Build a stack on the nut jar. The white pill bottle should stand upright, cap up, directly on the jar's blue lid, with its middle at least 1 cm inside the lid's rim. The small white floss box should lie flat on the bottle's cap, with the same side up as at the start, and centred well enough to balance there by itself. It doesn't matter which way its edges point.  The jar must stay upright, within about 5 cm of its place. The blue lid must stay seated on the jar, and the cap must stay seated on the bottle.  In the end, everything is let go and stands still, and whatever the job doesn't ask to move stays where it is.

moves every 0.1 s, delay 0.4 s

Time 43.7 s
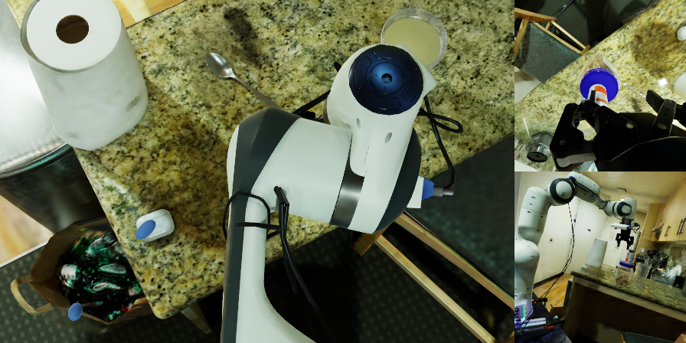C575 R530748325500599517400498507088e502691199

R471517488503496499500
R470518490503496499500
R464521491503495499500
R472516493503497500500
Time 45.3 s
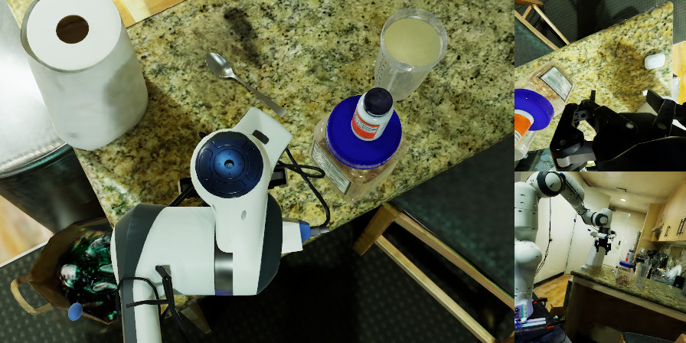C575 R491771316497598519401500485088e495688185

R471518494503497502500
R470520495503496502500
R465524494503495502500
R472519495502497502500
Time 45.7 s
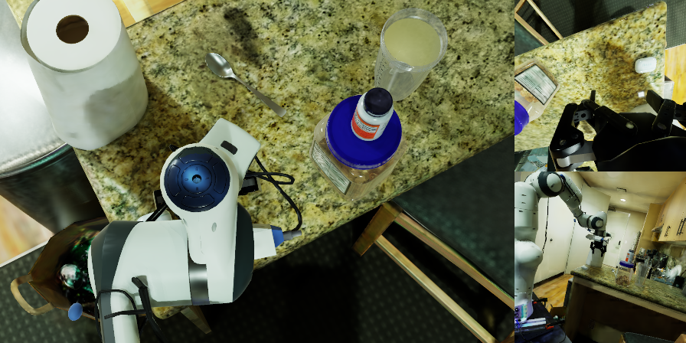C575 R481777314496598520402500479088e494688185

R472522496502497502500
R473525498502496502500
R472527499502496502500
R475525499502497502500
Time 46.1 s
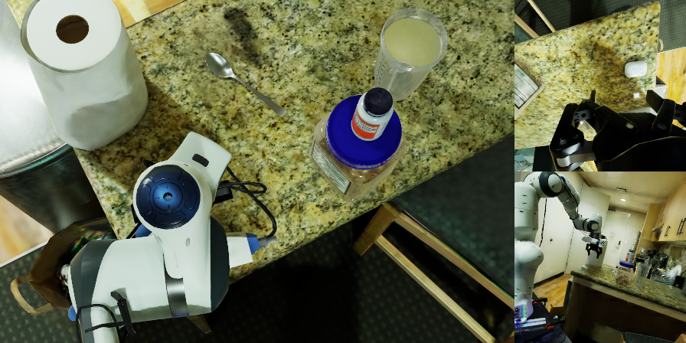C575 R472783312495597522404501474088e493688185

R481523500502498502500
R487520501502498502500
R491518502
R493516503
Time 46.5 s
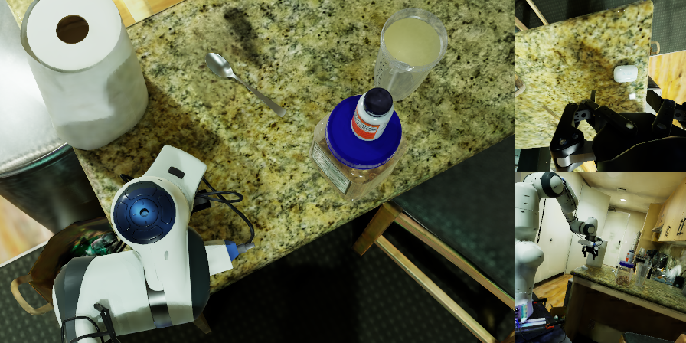C575 R464790310493597522405501469088e492688186

R493513503501499502500
R494511503
R494510503502498501500
R494510503
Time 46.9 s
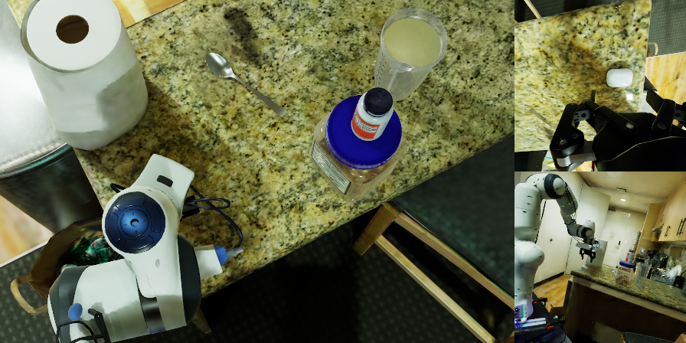C575 R462795310493597523406500467088e492688188

R494510502
R496507502
R497504503
R499502504
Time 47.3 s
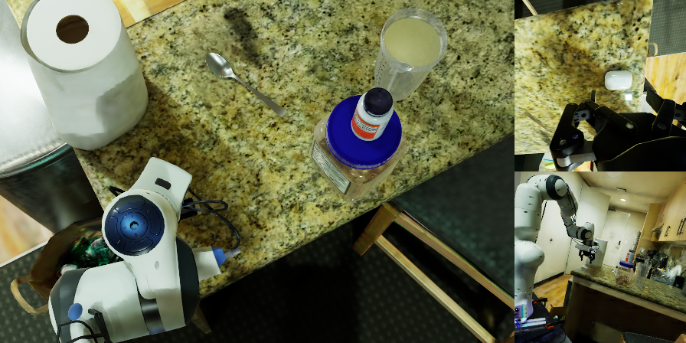C575 R460799310492597523406500466088e491689190

R499501504
R499501504
R499501504
R499501503
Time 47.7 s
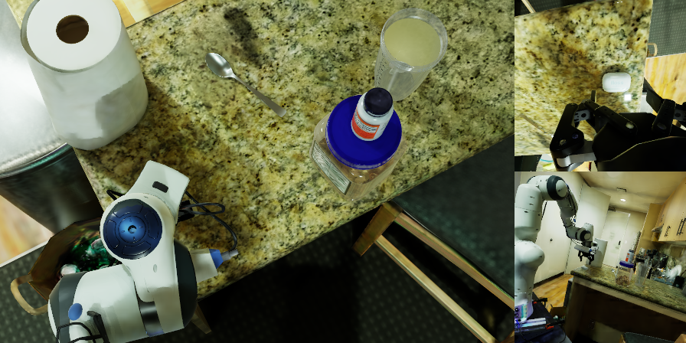C575 R459800309491597523406500466088e491689191

R500501502
hold
hold
hold
hold
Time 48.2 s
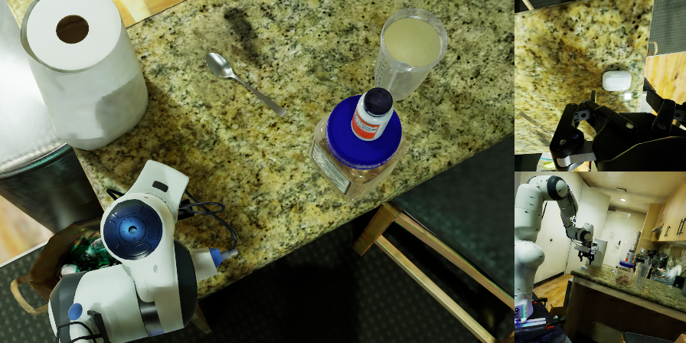C575 R459800310491597524406500466088e491689191

R501510500
R501520499500498500500
R501527499
R501529500
R501524500
R501518501
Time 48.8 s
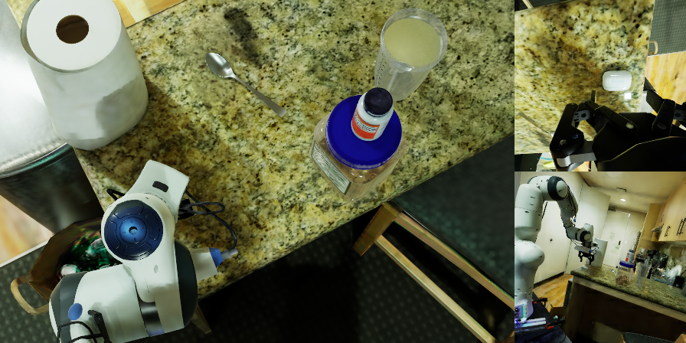C575 R459802310491597525406500465088e491689192

R501510501
R501504501
R501501501500500500460
R501499501500500500460
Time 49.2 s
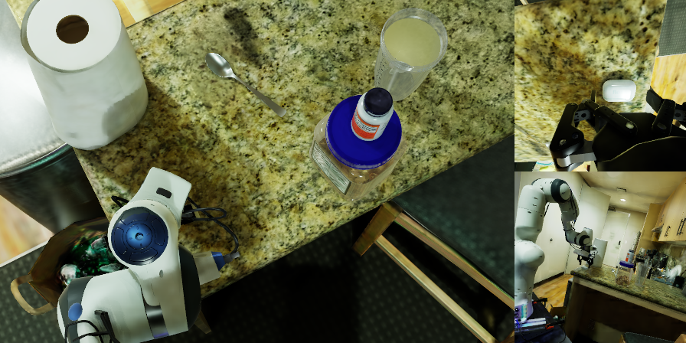C575 R459810310490597524407500464088e491690196

R501499501500500500460
R501499501500500500460
R501499501500500500460
R501499500500500500460
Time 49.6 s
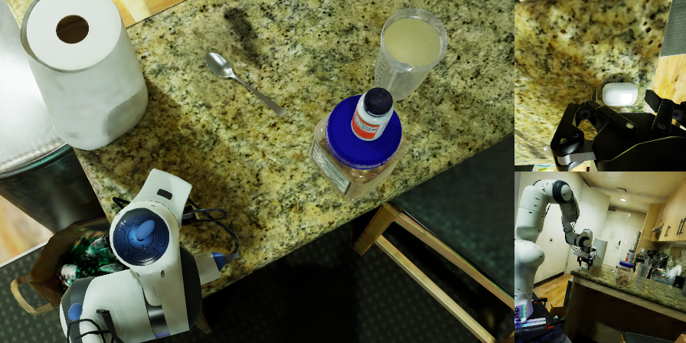C575 R459811310490597524407499464075e491690197

R501499500500500500460
R501499500500500500460
hold
hold
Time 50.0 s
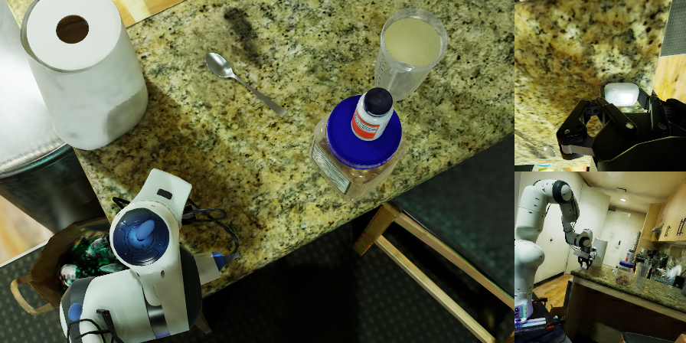C575 R459811310490597524407499464060e491690197

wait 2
R500486500
R500474500
R500458499
R500446497
R500457495
R499472493
R499489492497501501490
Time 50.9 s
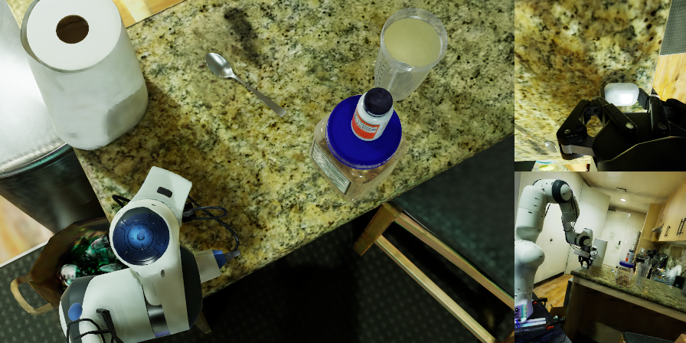C575 R459808311490596525407500464060e491690196

R498499493496501501490
R498502494496501501490
R498502495497501501490
R498500497
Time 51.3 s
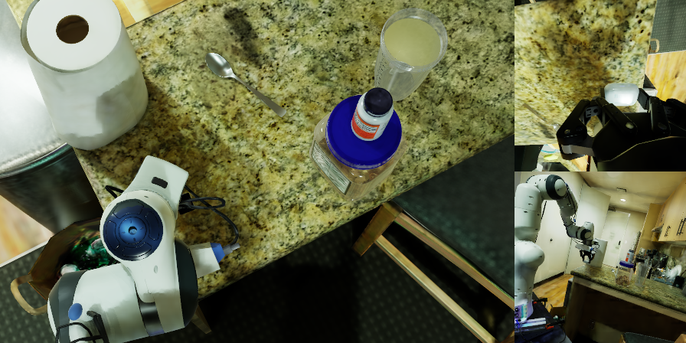C575 R460796312491596527407502464060e491688189

R498499498
R498499499
R498499500
hold
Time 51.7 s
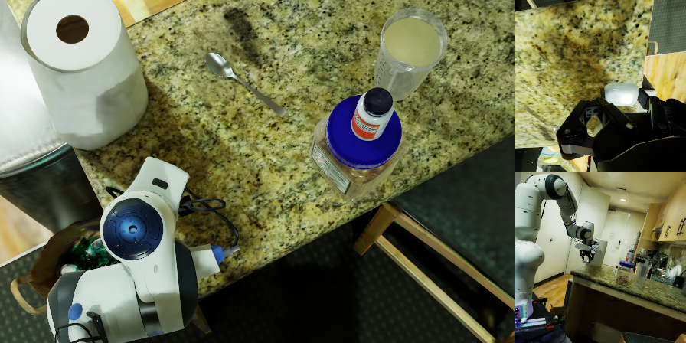C575 R460797310491596525407500464060e491688189

hold
hold
hold
hold
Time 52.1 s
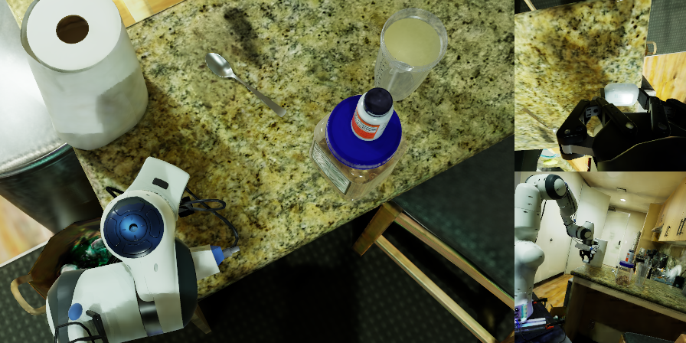C575 R459796310491597524406500465060e491688189

hold
R510489504
R520479507
R533464512500501500490
R543453514
R548446516500502500490
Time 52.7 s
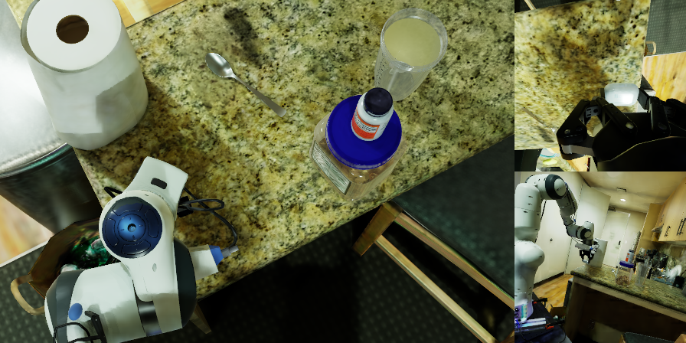C575 R459796310491597524407500464060e492688188

R550443516500503500490
R550444516
R549445517
R549446518500502500490
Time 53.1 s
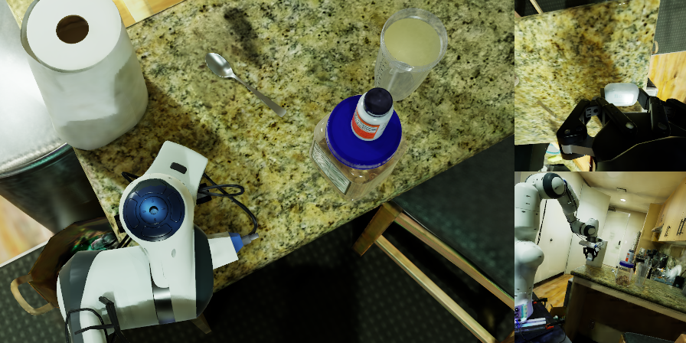C575 R470785314491597524406500465060e493688186

R549447519
R550448520500503500490
R551449522
R552451525
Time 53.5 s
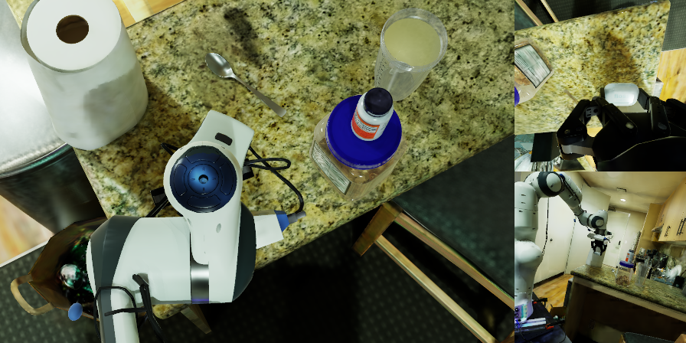C575 R483769318491597524406500467060e494688184

R553453528499502500490
R555456531499503500490
R556457533499503500490
R559461534
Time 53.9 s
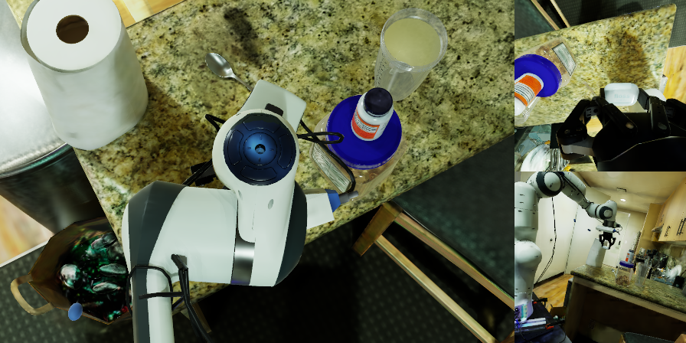C575 R500750322492596525405500469060e497688186

R562463536499503500490
R560475535
R554486534
R546495532500502500490
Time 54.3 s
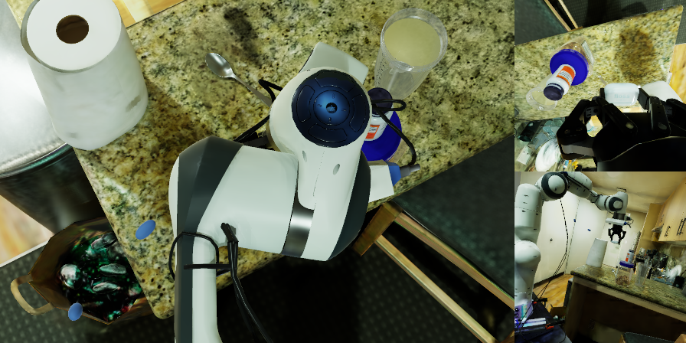C575 R516735327492597525404500471060e500690194

R537500528
R529506523
R523510519
R519512515
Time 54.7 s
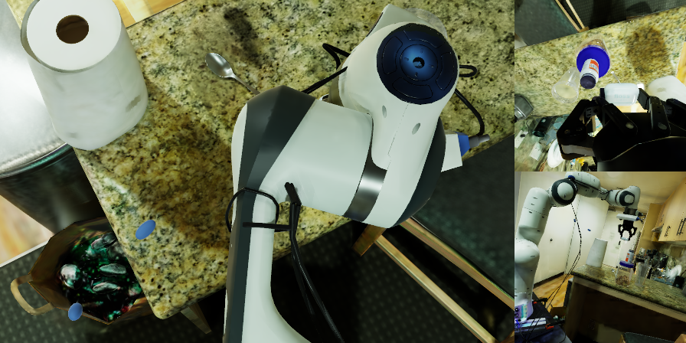C575 R531728332492597525404499472060e504693203

R516513512
R515511511500503499490
R514510511501503499490
R514509512501503499490
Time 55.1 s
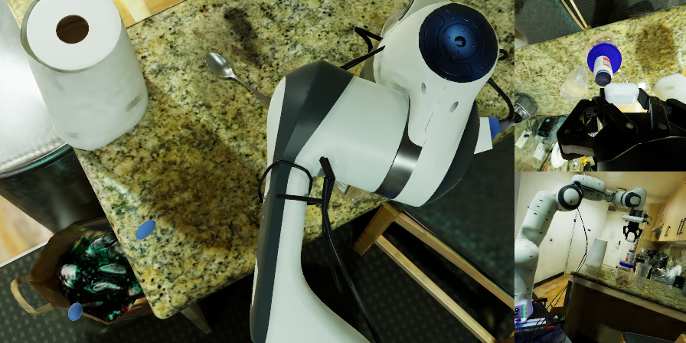C575 R538729337492597525404499472060e508696210

R514510512501503499490
R515510513502502499490
R513508512502502499490
R512506512502502498490
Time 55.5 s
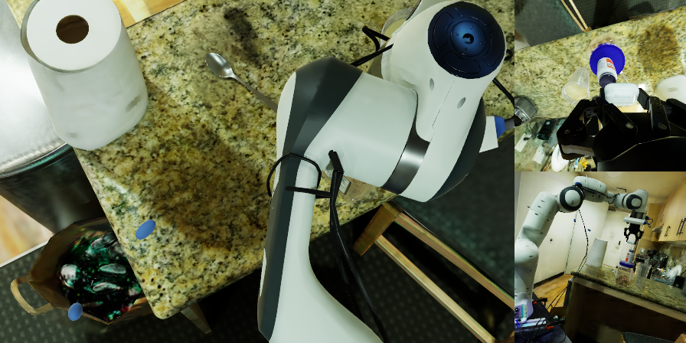C575 R540731337492597523404498473060e509697212

R510504512502502498490
R509503512502502498490
R509503512502502498490
R509503512502502498490
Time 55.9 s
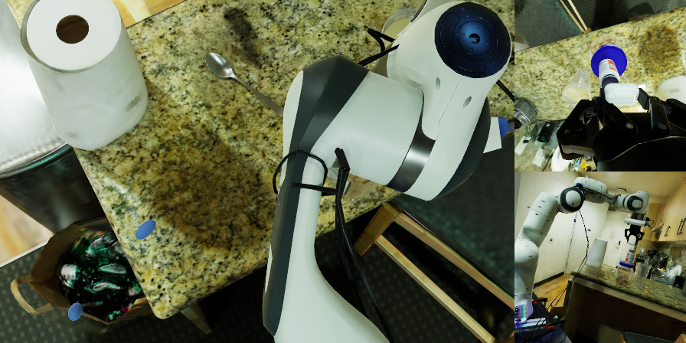C575 R542733337491597523404497473060e509697213

R508504511502502498490
R506503508
R503501505
hold
hold
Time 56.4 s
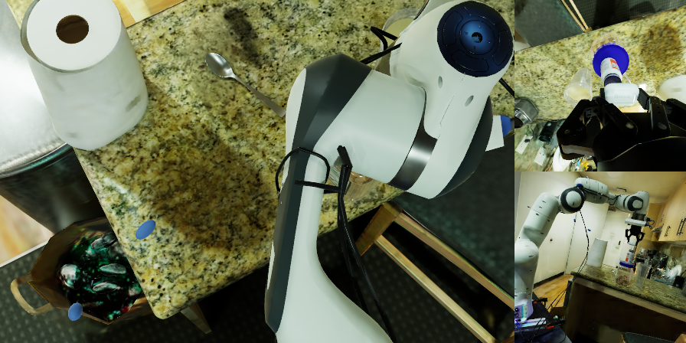C575 R543734339492597524404498474060e510698213

R499499499
R500500498
R501501498
R501501497
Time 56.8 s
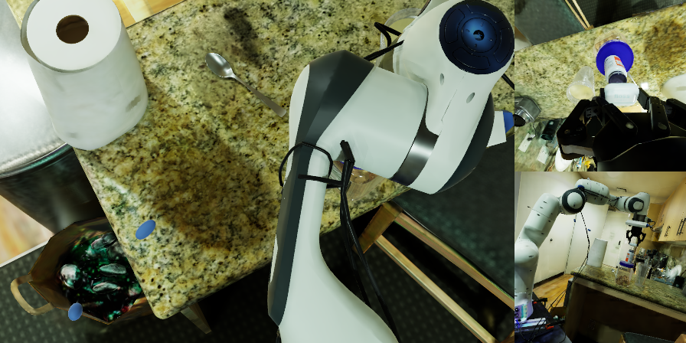C575 R544734340493597525403499474060e510699215

R501501498
R500501498
R499500498
R499500498
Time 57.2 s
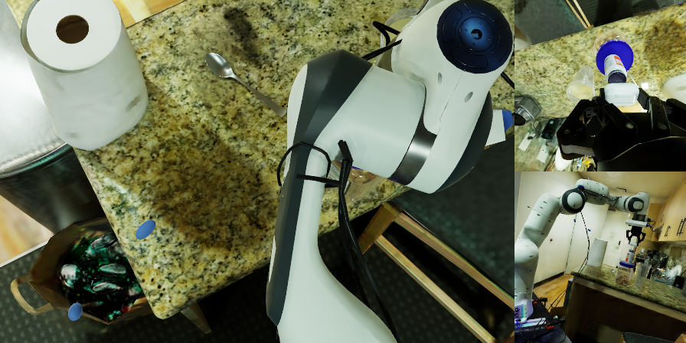C575 R544734341493597525403500474060e510699215

R499500498
R499507498
R499511498
R499515498
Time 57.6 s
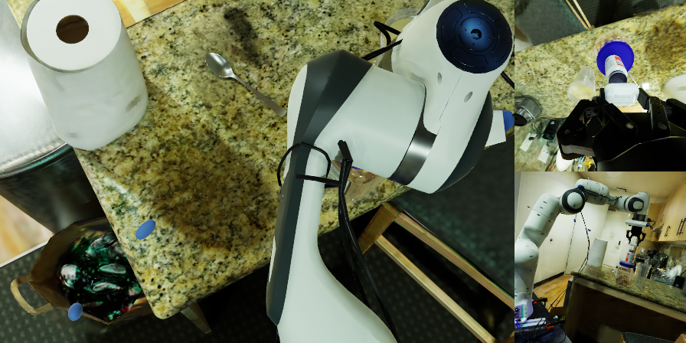C575 R544734340494597525403500475060e510699215

R499511497
R499509496
R499507496
R499508495
R498507496
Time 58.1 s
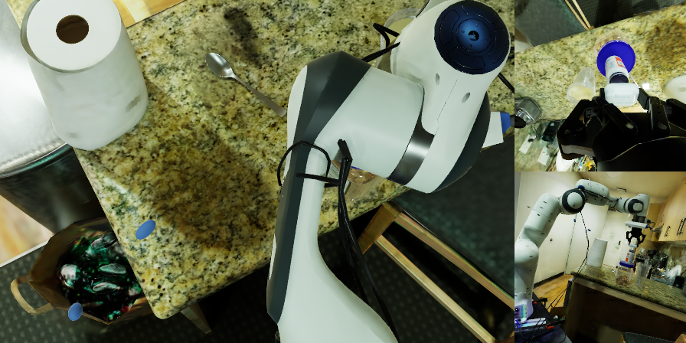C575 R544738341493597524403500475060e510699214

R498508496
R498507496
R499505496
R499503496
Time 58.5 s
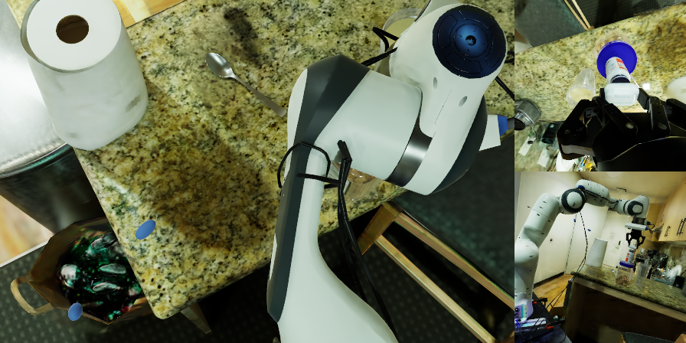C575 R545740341493597524403500476060e509698214

R499501496
R499500496
R499499496
R499499496
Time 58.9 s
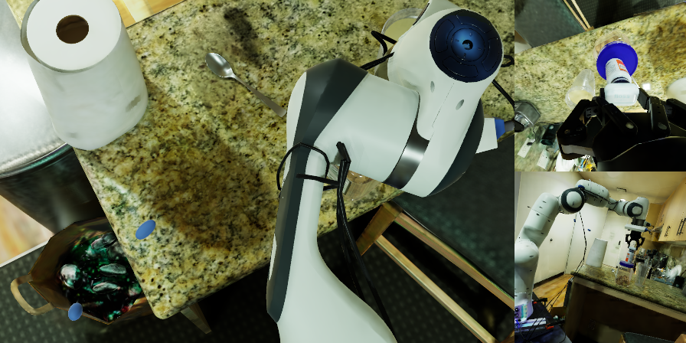C575 R545742341493597524403499476060e509698214

R499499497
R499500497
hold
hold
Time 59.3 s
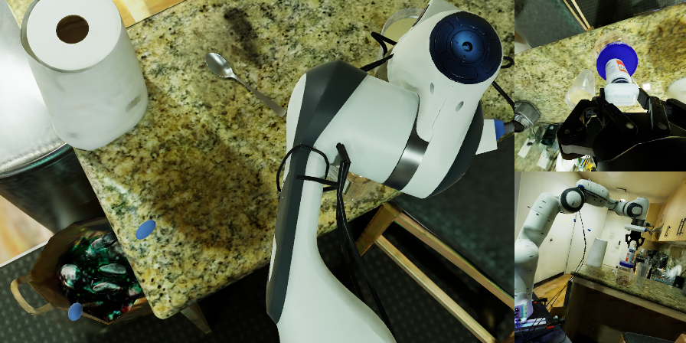C575 R544742340494597524403500476060e509698213

hold
hold
hold
hold
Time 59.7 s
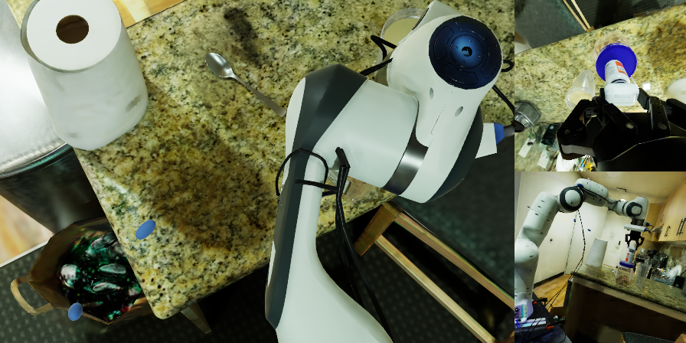C575 R544742339494597525403500476060e509697212

hold
R501500501500500500529
R501500501500500500529
R501500501500500500529
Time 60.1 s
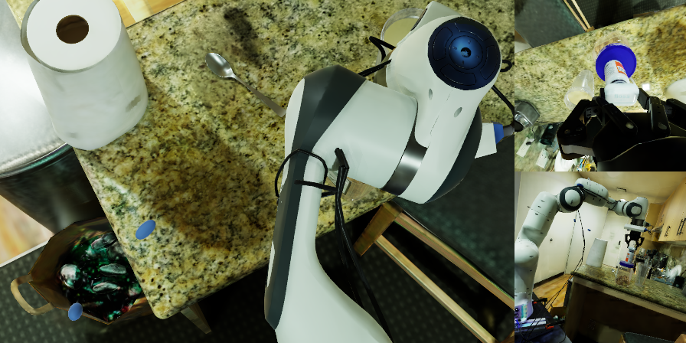C575 R544742340493597525403500475060e509697212

R501500501500500500520
R501500501500500500512
hold
hold
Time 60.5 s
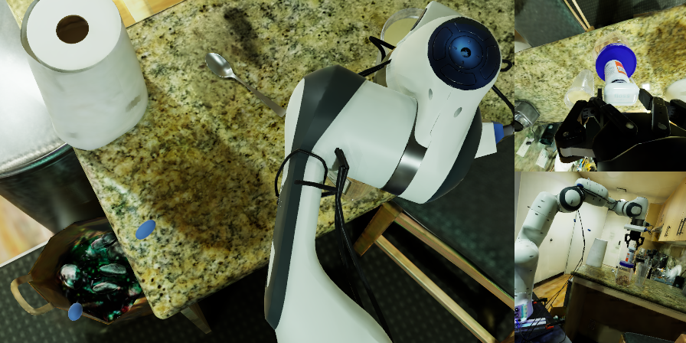C575 R544742340493597525403500475076e509697212

hold
hold
hold
hold
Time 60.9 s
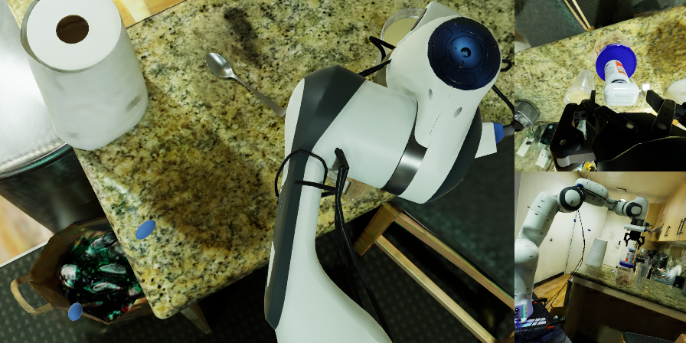C575 R544742340493597525403500475088e509697212

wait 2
R500490497
R500479493
R499469485
R498462475
R496463468
R494466465
R494478473
R495490481
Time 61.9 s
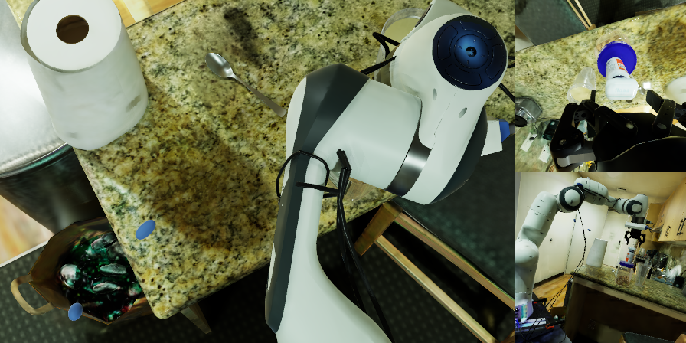C575 R545735339494596527403501475088e509696210

R496499487497500501500
R497504490497500501500
R497505491497500502500
R497504491497500502500
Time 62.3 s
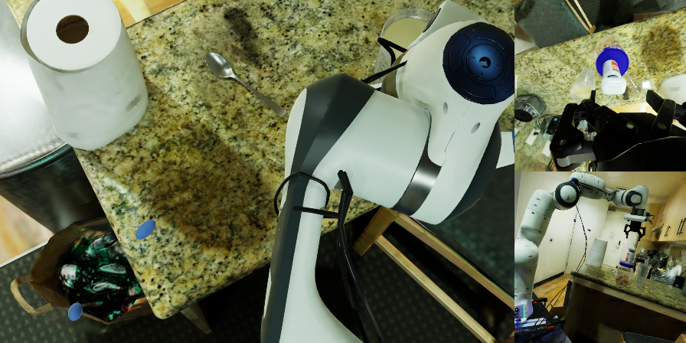C575 R544726333494596527403501475088e508694207

R498503492
R498501495
R499500497
R499499498
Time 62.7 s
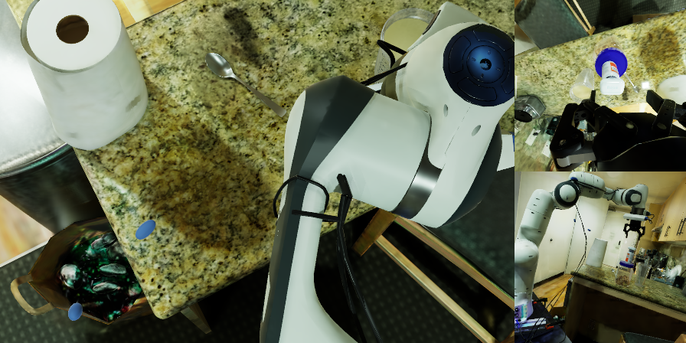C575 R544727331494596526403501475088e508694206

R499499498
R499499499
hold
hold
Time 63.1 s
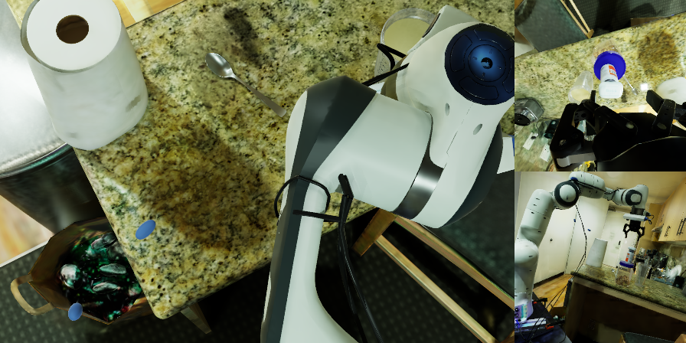C575 R544727330493597524403500475088e508694206

hold
hold
hold
hold
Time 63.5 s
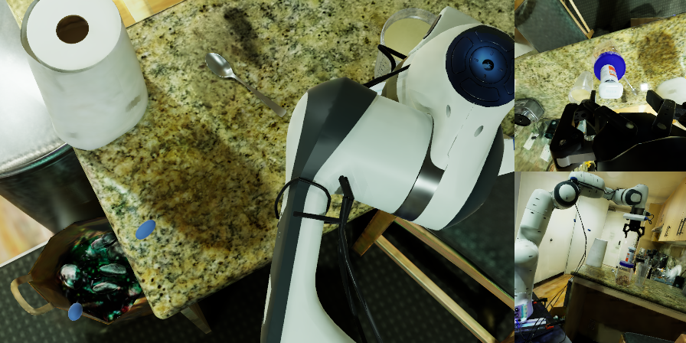C575 R544727330493597525403500475088e508694206

hold
hold
hold
hold
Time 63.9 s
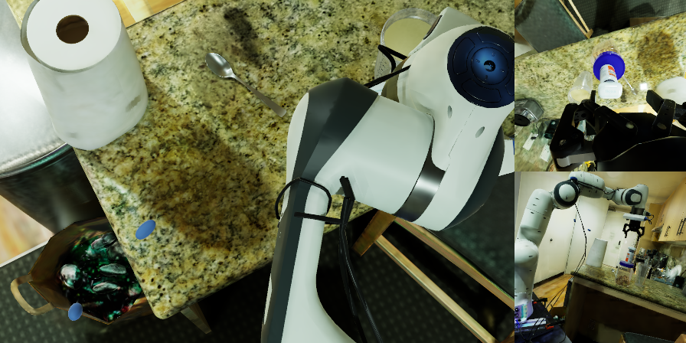C575 R543727330493597525403499475088e508694206

hold
hold
hold
hold
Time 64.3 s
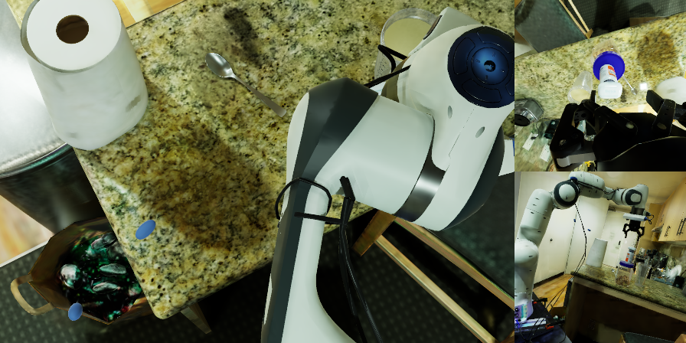C575 R543727330493597525403499475088e508694206

hold
hold
hold
hold
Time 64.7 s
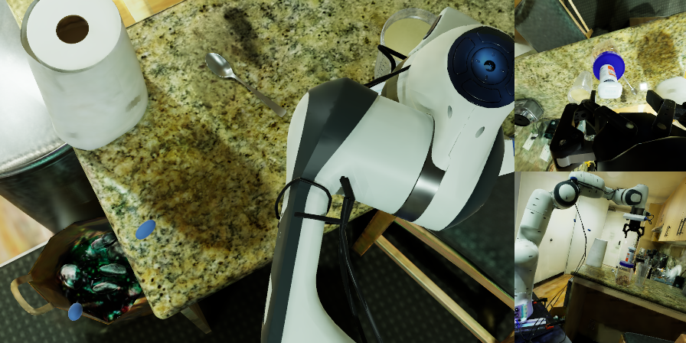C575 R543727330493597525403499475088e508694206

done
